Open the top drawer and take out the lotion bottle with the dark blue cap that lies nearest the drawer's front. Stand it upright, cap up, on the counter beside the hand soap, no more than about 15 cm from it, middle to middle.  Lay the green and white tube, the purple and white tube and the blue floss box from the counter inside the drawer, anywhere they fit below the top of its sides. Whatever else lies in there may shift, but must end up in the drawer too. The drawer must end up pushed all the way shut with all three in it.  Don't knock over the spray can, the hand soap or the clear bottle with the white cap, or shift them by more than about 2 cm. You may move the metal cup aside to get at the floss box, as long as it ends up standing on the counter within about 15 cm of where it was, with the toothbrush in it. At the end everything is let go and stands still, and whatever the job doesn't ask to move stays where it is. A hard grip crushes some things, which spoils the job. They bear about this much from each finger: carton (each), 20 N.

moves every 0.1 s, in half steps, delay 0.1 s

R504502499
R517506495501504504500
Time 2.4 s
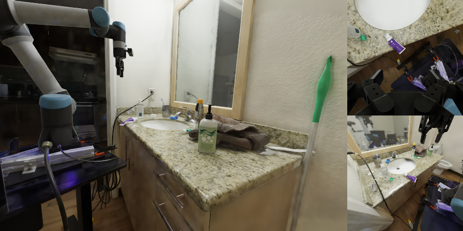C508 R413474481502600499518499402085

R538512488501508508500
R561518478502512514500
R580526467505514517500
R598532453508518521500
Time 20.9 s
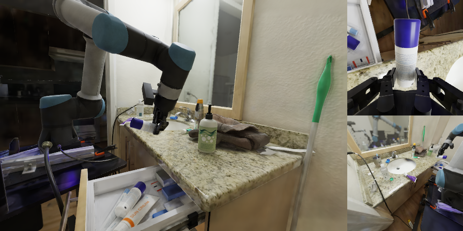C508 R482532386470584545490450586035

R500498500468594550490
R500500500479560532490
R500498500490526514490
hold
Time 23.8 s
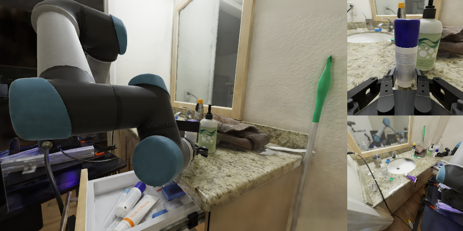C508 R516543370530526592595500470035

R500516500
R500512500
R498506500
R498504500
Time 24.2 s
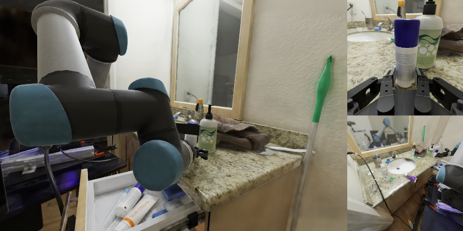C508 R516545370530526592595500470035

R498504500500500500533
R500502500500500500533
R500502500500500500533
R500502502500500500527
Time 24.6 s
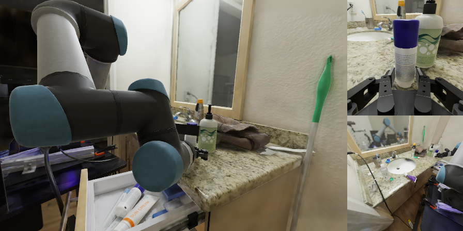C508 R516545370530526592595500469052

R500502502500500500515
hold
hold
hold
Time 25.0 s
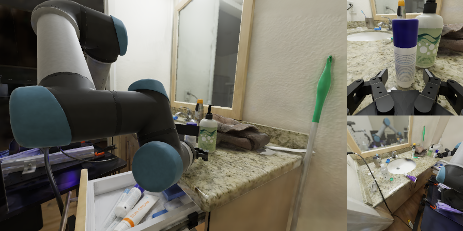C508 R516545370530526592595500469067

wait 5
R488468465
R476438431
R459410426495496485500
R453406447491492471500
R449404472487488460500
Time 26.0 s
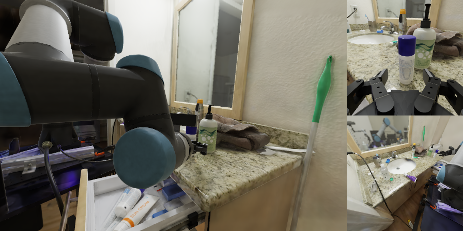C508 R510533360530525592596492472067

R450406478485488460500
R451408484485488458500
R449408484485490458500
R466440489491494473500
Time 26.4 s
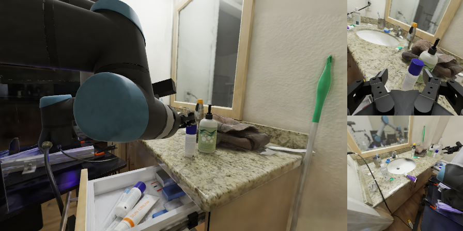C508 R502517357529525592592466480067

R483470495494498489500
R498494498
R498496498
R498494498
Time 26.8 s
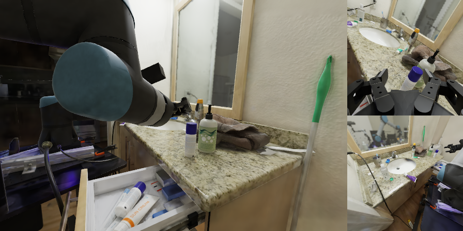C508 R500514357530526592590461482067

R498494498
R498496498
hold
hold
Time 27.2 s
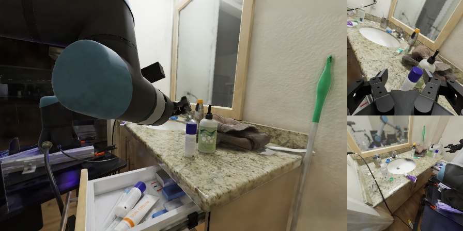C508 R500514356529526592590461482067

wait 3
R502500510500496498500
R505502540495488497500
R508506584489476494500
R505512631482464491500
R500516670478452487500
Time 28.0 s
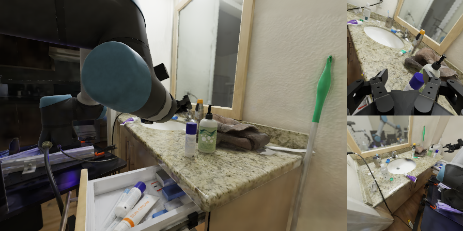C508 R500515369519531593590457496067

R489520703473442484500
R472524724468434481500
R452528737465426475500
R430534741463420472500
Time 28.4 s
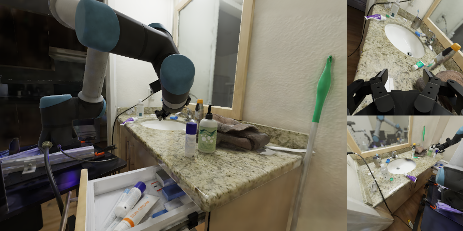C508 R496519407487548587577450539067

R412538738462416468500
R392540727464416465500
R377540713465414461500
R366538693467414459500
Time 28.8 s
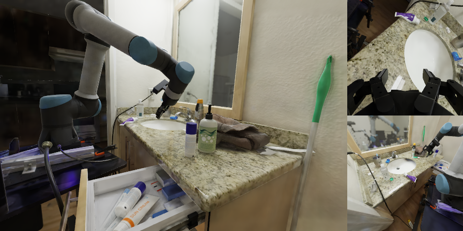C508 R478526449461572558533453582067

R358536670468414457500
R354532648472418456500
R355528627476422453500
R361524606480428455500
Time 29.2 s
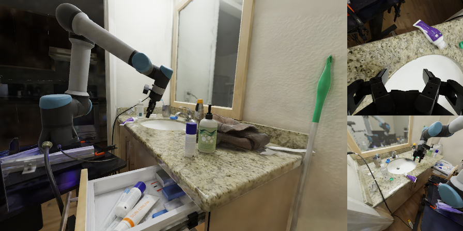C508 R452532477464591521474468591067

R368518587485434456500
R380514569489440459500
R391510554492446463500
R408508542495456468500
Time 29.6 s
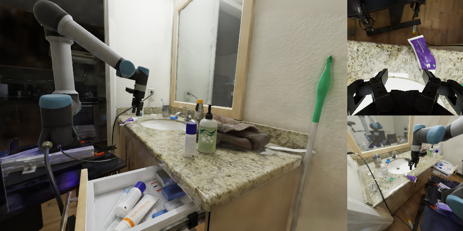C508 R430534491486599503435488575067

R424504531496464474500
R442502520499474480500
R465502512498484488500
R483504505499494496500
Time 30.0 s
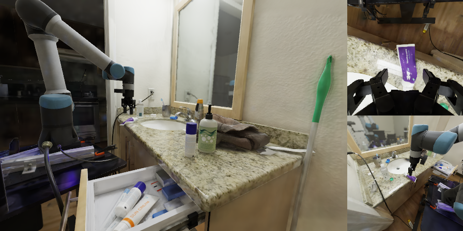C508 R420534495499600500422499563067

R494504503
R496504501
R496502501
R496502501
R496502501
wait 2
R498514500
R500526500500498500500
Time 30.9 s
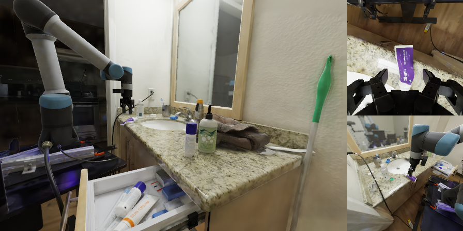C508 R419535495500600500421500561067

R500536500
R500534500
R500534500500498500500
R500534500
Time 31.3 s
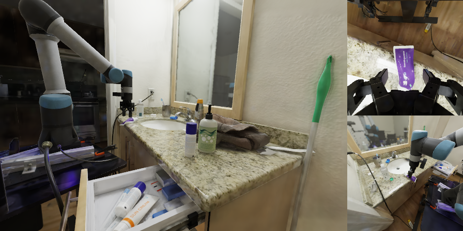C508 R419541495500600500420500561067

R500534498500496500500
R500524498
R500520498
R502520500
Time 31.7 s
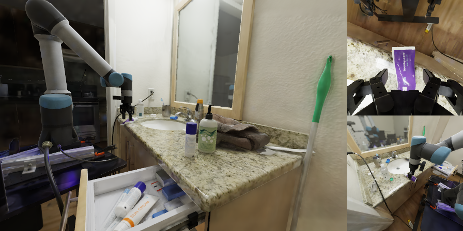C508 R419546495500600500419500559067

R500520500
R500514500
R500508498500500500460
R500504498500500500460
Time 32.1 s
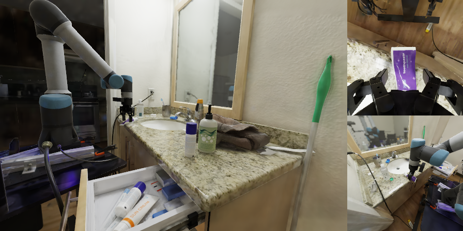C508 R419548495500600500419500559067

R502502500500500500460
R502500500500500500460
R502500500500500500460
R500502498500500500462
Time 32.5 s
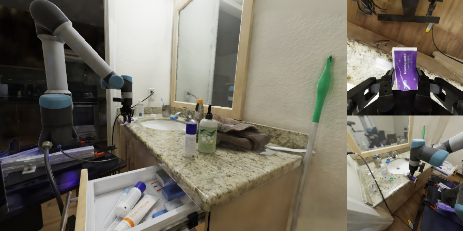C508 R419548495500600500419500559037

R500502498500500500463
R500502498500500502463
R500502498500500502463
hold
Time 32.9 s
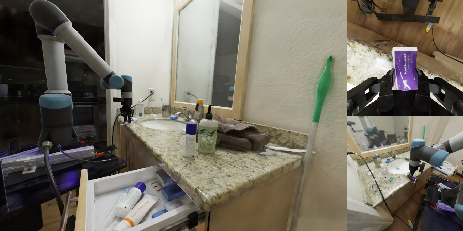C508 R419548495500600501419499559036

hold
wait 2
R501456494498504500490
R504412487498506500490
R511392458500520500490
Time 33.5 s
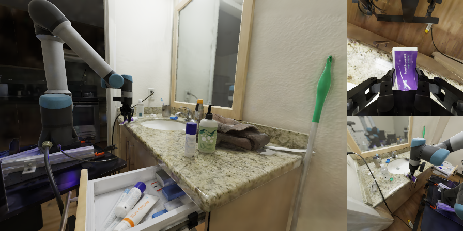C508 R419542494499600500420500560036

R519408432500532500490
R526420411500542500490
R528424410500542500490
R527424408500542500490
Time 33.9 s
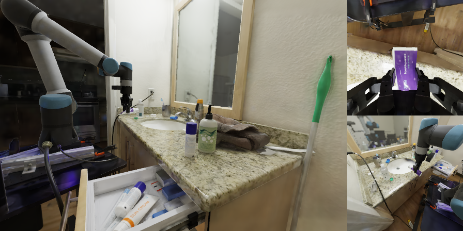C508 R422526480499600500435499576036

R526426411500544500490
R525424409500544500490
R525426409500544500490
R527424408500542500490
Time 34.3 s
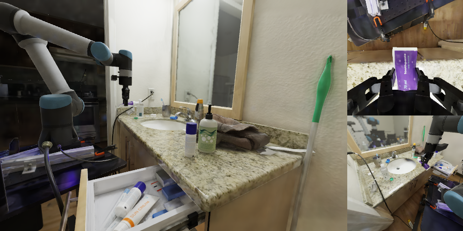C508 R426513464498600500458499591036

R525424409500544500490
R516450441500528498490
R508478474500512498490
hold
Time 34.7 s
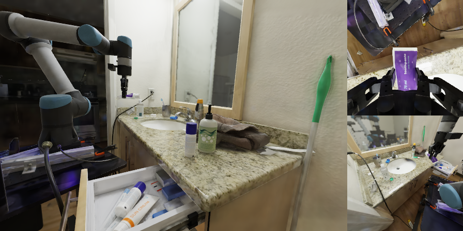C508 R429504453498600500476499597036

hold
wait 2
R511502492500506500490
R540514473500518500490
R580532442500538500490
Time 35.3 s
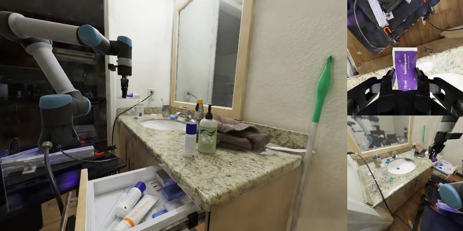C508 R431504452498600500478499598036

R614552404500556502490
R632572365500572502490
R633592324500584502490
R621608287500592502490
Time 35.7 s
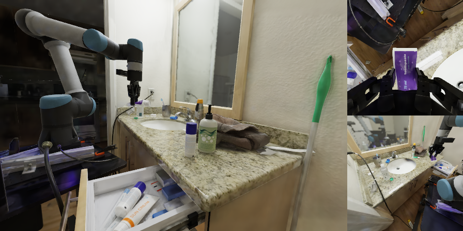C508 R454516429498600501521499598036

R594624259501598504490
R559636247501598504490
R521642245500598502490
R486638259500592502490
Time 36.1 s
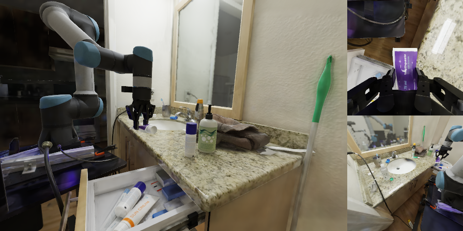C508 R467537390497600503569500573036

R461628288502582502490
R447612328503568504490
R448588373500552502490
R463556423500534502490
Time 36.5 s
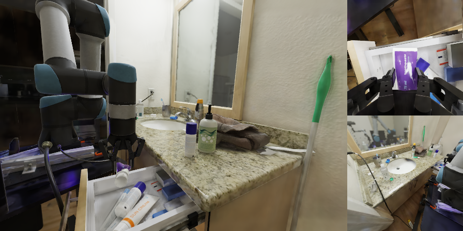C508 R459561350498600504596501527036

R482526466500514500490
R495508493
hold
hold
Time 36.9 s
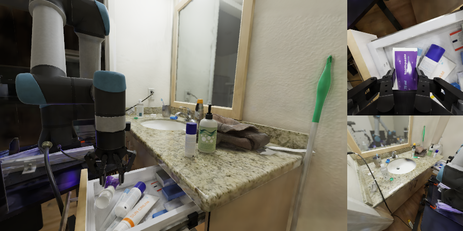C508 R457564346498600504598501522036

hold
R500514500
R500526500
R498534500
R498534502
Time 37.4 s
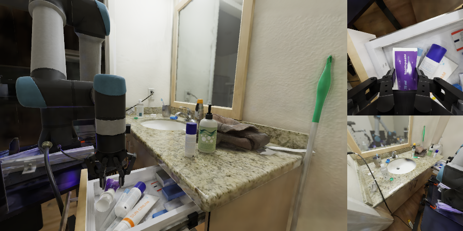C508 R457567346498600504598501522036

R498524502
R498520502
R498518502
R498518502
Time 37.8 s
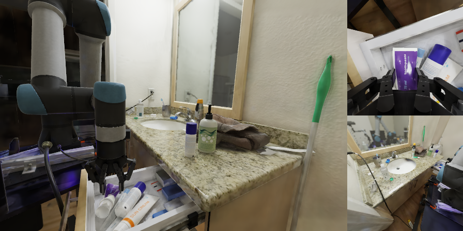C508 R457571346498600504598501521036

R500512502
R500506502500500500517
R500504502500500500517
R500502502500500500517
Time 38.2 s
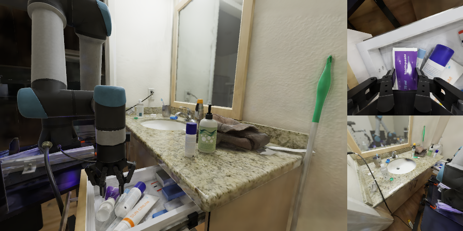C508 R457573346498600504598501521040

R498502502500500500513
hold
hold
hold
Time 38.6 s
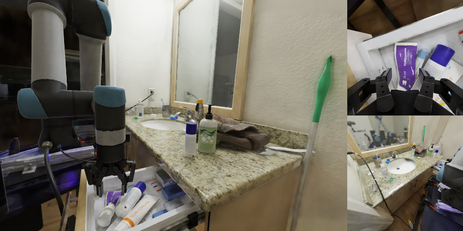C508 R457573346498600504598501521053

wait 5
R502454498
R502410498
R506380509500494500511
R508384523500488500511
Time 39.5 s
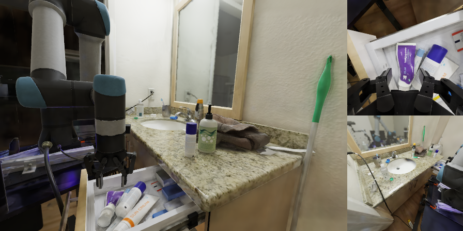C508 R457561346498600505598501522053

R515398554498474498511
R516410574498464498500
R519422590498458498500
R519422590498458498500
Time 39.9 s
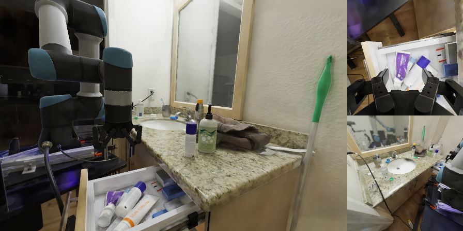C508 R459544359497600504591501541064

R519424590496458499500
R519422590496458499500
R511448557498474498500
R506474521500488498500
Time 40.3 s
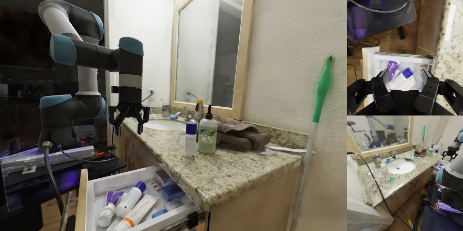C508 R463532374497600502579501562064

R502496498
R502496498
R502496498
R500496498
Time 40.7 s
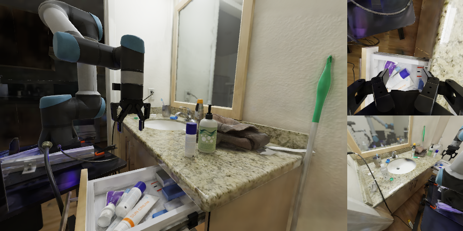C508 R463532374498600502578501562064

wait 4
R509496505
R531490517500496500500
R566480542498490500500
R599472571498484500500
R625466607500480500500
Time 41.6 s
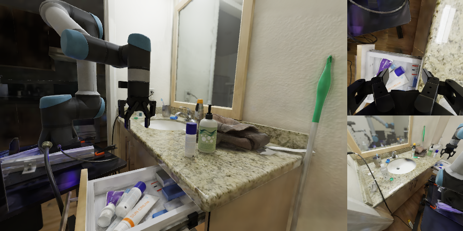C508 R473528380498600501575501566064

R641462643500476500500
R650460684500472500500
R649460727500468500500
R633462766500468500500
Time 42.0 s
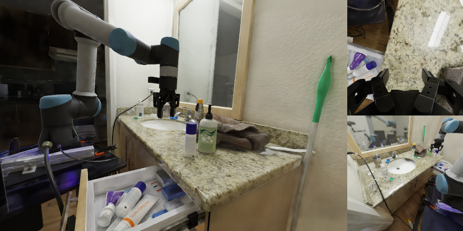C508 R500520411498600500563501578064

R609464800500466498500
R560480703500478500500
R538484717500478500500
R516484753500478500500
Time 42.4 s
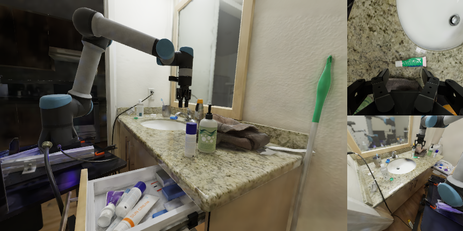C508 R514515450499600500550500587064

R511488723500480500500
R485492717500480500500
R464494735500478500500
R466496708500480500500
